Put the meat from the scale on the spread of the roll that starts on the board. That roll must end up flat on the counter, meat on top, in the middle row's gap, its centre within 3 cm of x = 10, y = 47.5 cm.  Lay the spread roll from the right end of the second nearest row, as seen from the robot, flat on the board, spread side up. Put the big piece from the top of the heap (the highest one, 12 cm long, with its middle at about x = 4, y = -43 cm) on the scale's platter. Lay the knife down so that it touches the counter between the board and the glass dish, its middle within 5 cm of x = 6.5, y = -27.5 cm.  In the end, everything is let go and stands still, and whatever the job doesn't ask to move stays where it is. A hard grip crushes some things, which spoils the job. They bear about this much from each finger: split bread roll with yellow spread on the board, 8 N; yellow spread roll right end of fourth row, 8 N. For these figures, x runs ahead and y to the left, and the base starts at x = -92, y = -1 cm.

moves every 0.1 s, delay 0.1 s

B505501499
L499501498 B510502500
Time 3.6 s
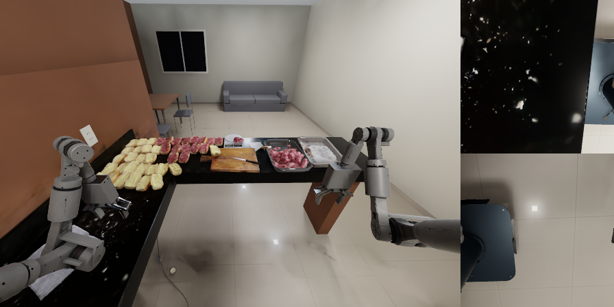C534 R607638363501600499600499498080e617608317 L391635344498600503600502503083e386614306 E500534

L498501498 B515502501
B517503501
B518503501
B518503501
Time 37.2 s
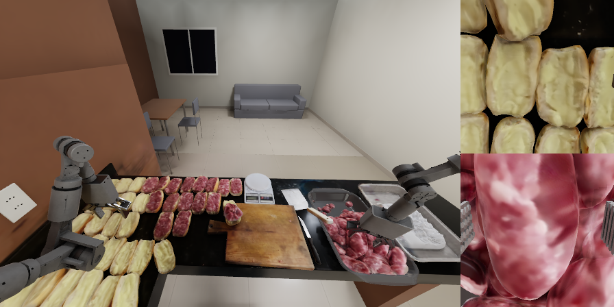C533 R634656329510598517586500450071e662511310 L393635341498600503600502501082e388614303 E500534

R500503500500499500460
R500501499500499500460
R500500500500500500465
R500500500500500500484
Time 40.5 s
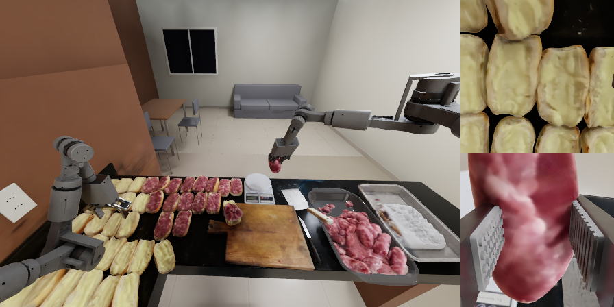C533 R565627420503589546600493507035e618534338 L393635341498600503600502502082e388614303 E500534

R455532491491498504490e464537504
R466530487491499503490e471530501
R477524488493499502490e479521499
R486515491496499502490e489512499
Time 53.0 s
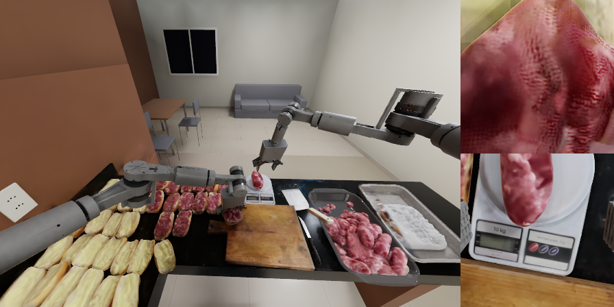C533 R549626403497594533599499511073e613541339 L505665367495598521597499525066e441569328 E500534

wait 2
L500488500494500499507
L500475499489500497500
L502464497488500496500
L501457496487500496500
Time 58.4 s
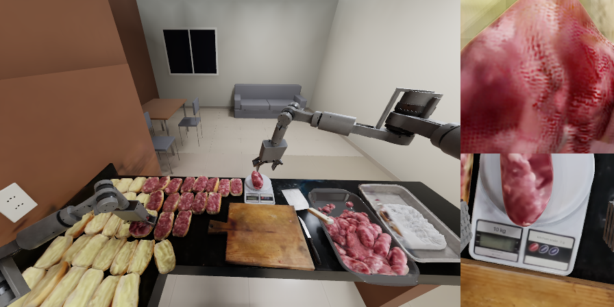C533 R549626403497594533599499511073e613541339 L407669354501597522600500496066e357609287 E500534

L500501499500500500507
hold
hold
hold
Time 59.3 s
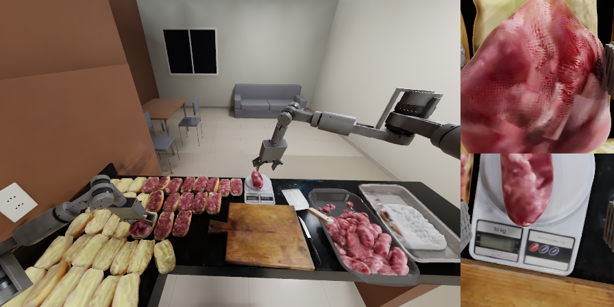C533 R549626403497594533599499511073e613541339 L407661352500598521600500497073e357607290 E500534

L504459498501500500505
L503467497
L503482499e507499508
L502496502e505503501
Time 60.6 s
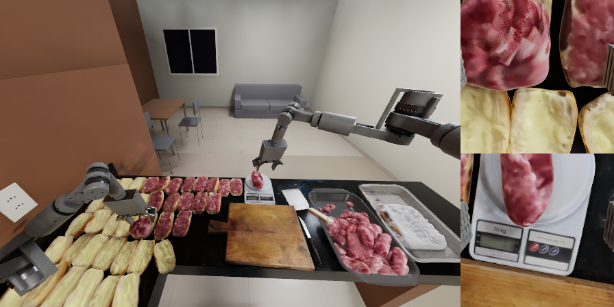C533 R549626403497594533599499511073e613541339 L415650345500598518599498515075e367610296 E500534

L537519470494483498500e540522491
L537516469495483499500e540520490
L533513471496484499500e537517489
L529510474496487499500e532514489
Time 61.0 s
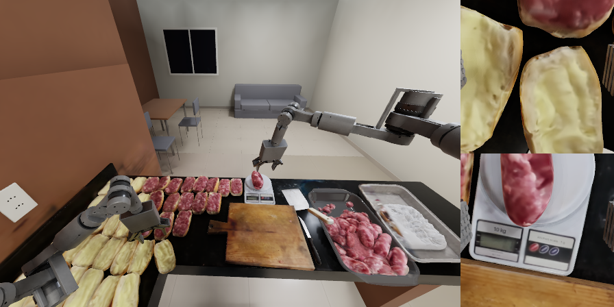C533 R549626403497594533599499511073e613541339 L430658333498600510591498541075e383618293 E500534

L522506480497490500500e525509492
L514503488498494500500e515505495
L506501495e506502498
hold
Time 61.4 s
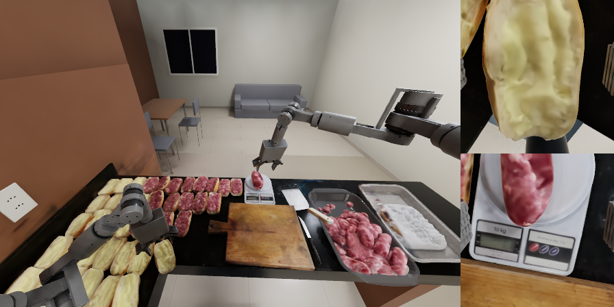C533 R549626403497594533599499511073e613541339 L437660326497600506585499552075e392622289 E500534

hold
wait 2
L501505498
L501511496
L501514495499500499500
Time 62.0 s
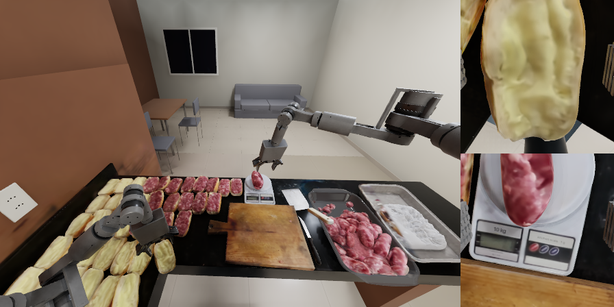C533 R549626403497594533599499511073e613541339 L438662325498600505585499553075e392623288 E500534

L501511496
L500511498
L500513499
L499513499
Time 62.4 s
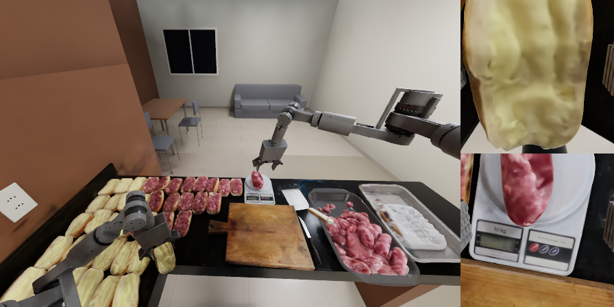C533 R549626403497594533599499511073e613541339 L439667324499600505585498553075e391624285 E500534

L499509499500500500492
L499506499500500500492e493498501
L499503500500500500493e495498503
hold
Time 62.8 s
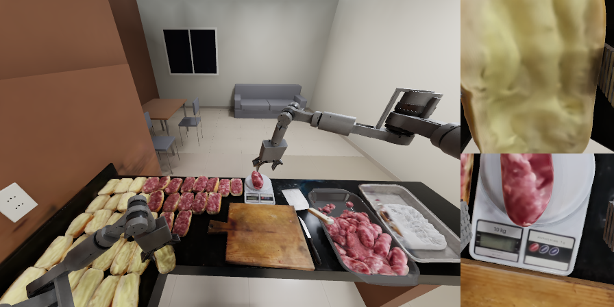C533 R549626403497594533599499511073e613541339 L439670323499600505585498553067e388624284 E500534

L500500500500500500496
hold
hold
hold
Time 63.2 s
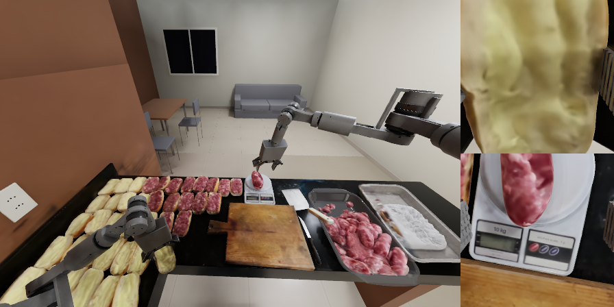C533 R549626403497594533599499511073e613541339 L439671323499600505585498553064e388624284 E500534

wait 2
L500488500
L500476501
L501468507
L502465509
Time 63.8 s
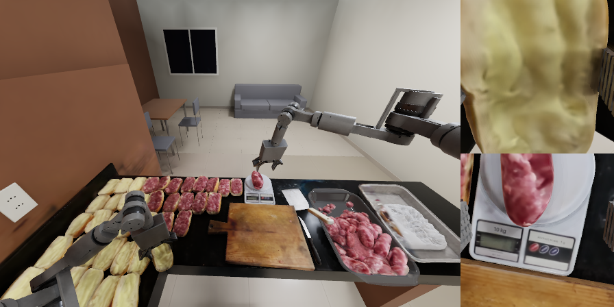C533 R549626403497594533599499511073e613541339 L437665324498600504585500553064e390623287 E500534

L503471510
L502479510
L501489505
L501497502
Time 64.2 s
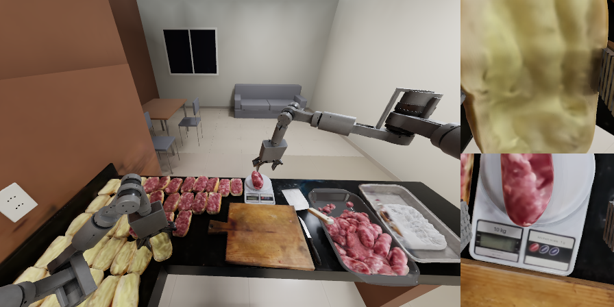C533 R549626403497594533599499511073e613541339 L438654327498600504585499553064e394620295 E500534

hold
hold
L507500501499502500500e503498504
L527501502499506499500e510493514
L552502503498511498500e520485525
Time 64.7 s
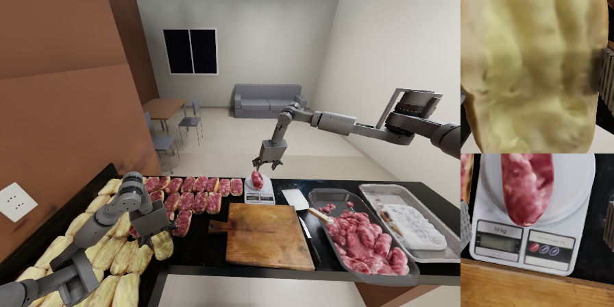C533 R549626403497594533599499511073e613541339 L441653327499600504586499551064e397618297 E500534

L569503501497514498500e529477535
L579504497496514499500e537467542
L578507493495513502500e543459543
L573508492496510504500e548450542
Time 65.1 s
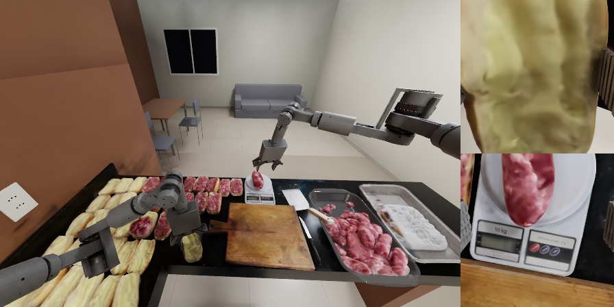C533 R549626403497594533599499511073e613541339 L471656326502600497594499534064e409607311 E500534

L561509498497503505500e548445536
L552507508500497506500e549441530
L546503521503492505500e548439522
L541498533506489503500e544441514
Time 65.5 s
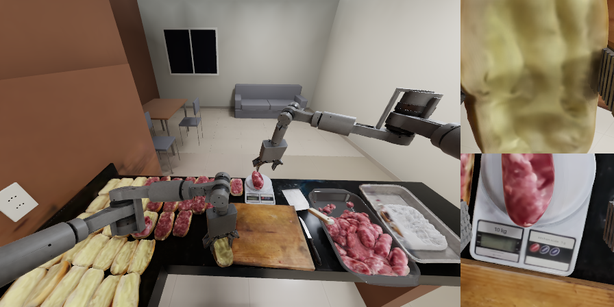C533 R549626403497594533599499511073e613541339 L498660325496600492594507533064e429585325 E500534

L536493540508487500500e537448507
L531489542508488498500e529456503
L524487538508490498500e523466500
L514490524506494499500e513481499
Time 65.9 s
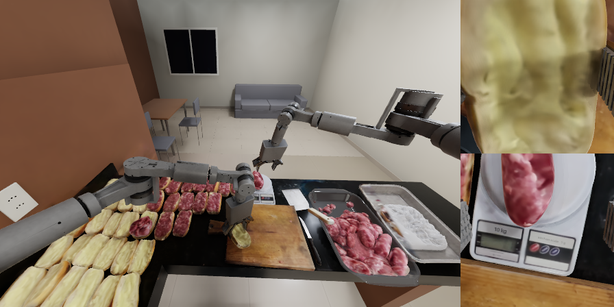C533 R549626403497594533599499511073e613541339 L512657341497600500587502550064e443565329 E500534

L506495509e505492500
L501499502
hold
hold
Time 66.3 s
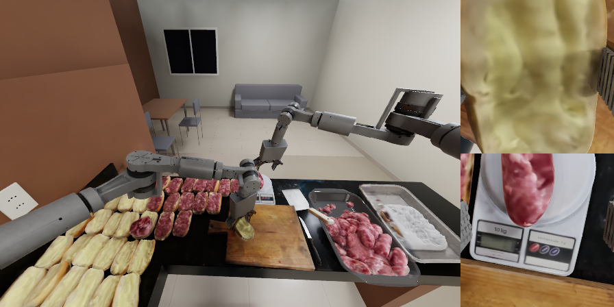C533 R549626403497594533599499511073e613541339 L515656345498600504585500553064e446561328 E500534

hold
L500506500
L500512500499500499500
L500514499
L499510500
L499510500
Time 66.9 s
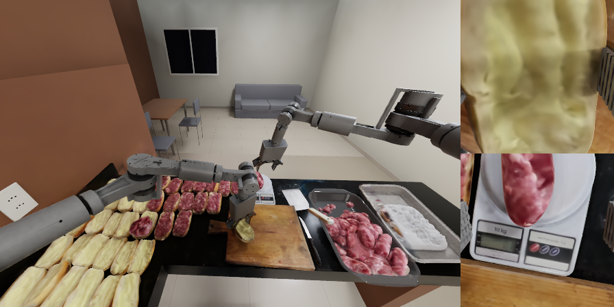C533 R549626403497594533599499511073e613541339 L515659345499600503585499553064e446563328 E500534

L500512500e503500499
L500510499e503498499
L499506501
L499505501
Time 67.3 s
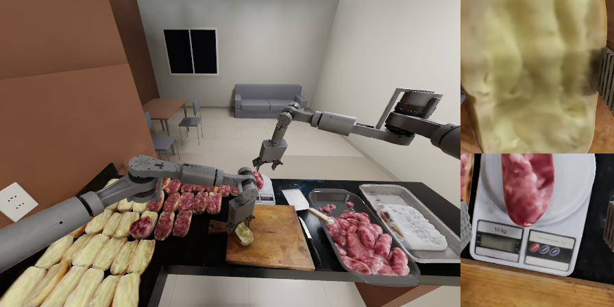C533 R549626403497594533599499511073e613541339 L515664345499600503585500553064e447564327 E500534

L500503500500500500517
L500501500500500500517
L500500500500500500514
L500500500500500500506
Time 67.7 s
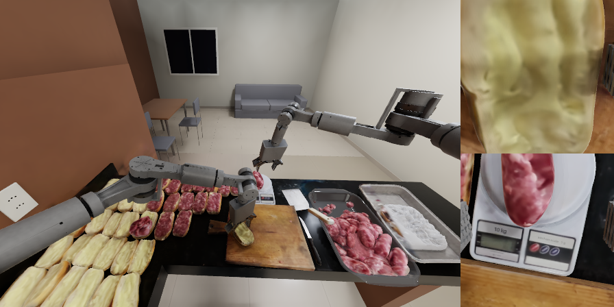C533 R549626403497594533599499511073e613541339 L515665345499600503585499553076e447564327 E500534

hold
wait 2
L500485500
L500471500
L496461500
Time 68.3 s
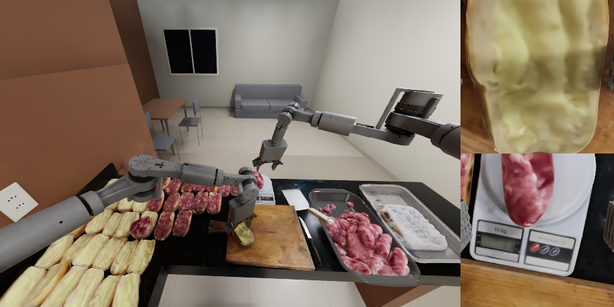C533 R549626403497594533599499511073e613541339 L515661344498600503585500553078e446562328 E500534

L490459498
L482460496e477467516
L477463495e473467516
L478470498
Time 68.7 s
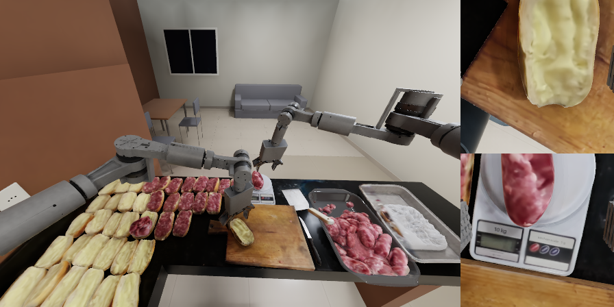C533 R549626403497594533599499511073e613541339 L509645342499600503585500553078e440551333 E500534

L485477497
L492488498
L498497500
hold
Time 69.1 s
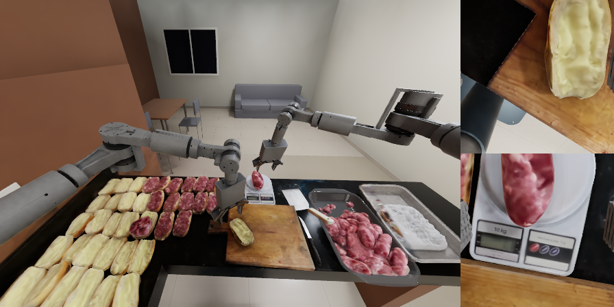C533 R549626403497594533599499511073e613541339 L504637341499600503585499553078e433545336 E500534

hold
hold
hold
hold
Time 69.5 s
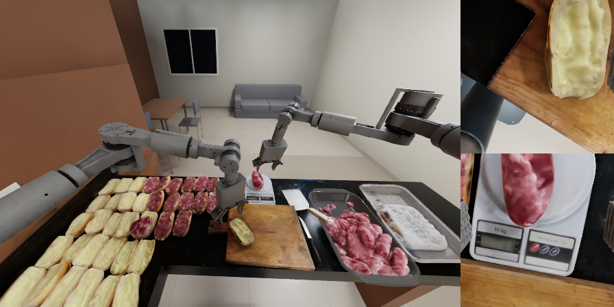C533 R549626403497594533599499511073e613541339 L504637341499600503585499553078e433545336 E500534

hold
hold
hold
hold
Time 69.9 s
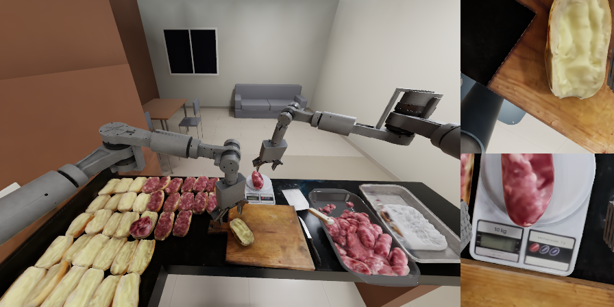C533 R549626403497594533599499511073e613541339 L504637341499600503585499553078e433545336 E500534

hold
hold
hold
hold
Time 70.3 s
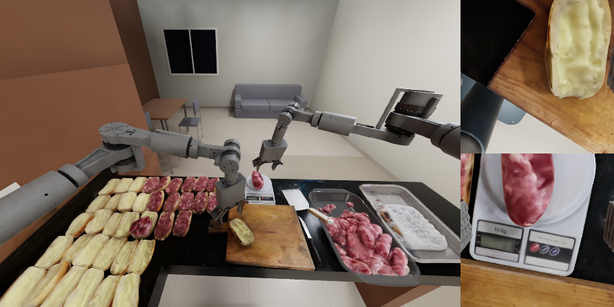C533 R549626403497594533599499511073e613541339 L504637341499600503585499553078e433545336 E500534

done
